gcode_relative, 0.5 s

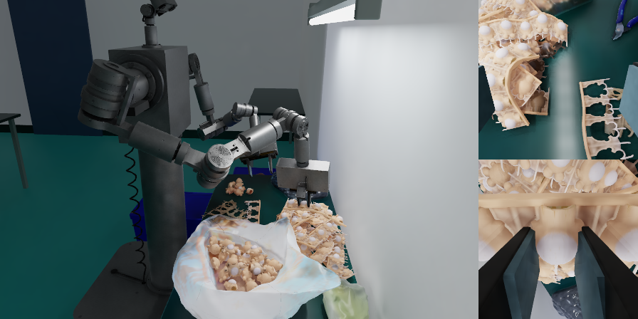R 516 -166 199, 11 30 -95, -97 24 -4, 21. L 364 92 190, 16 -73 -67, -97 2 -26, 73. Camera 418 -1214 715, -10 93 -34, 99 10 0

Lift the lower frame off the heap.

T1 G91 G1 X-51.0 Y19.1 Z5.4 A-0.2 B-0.3 C27.0 S0.0
T2 G91 G1 X-0.2 Y-1.0 Z1.1 A0.0 B0.0 C0.0 S73.1
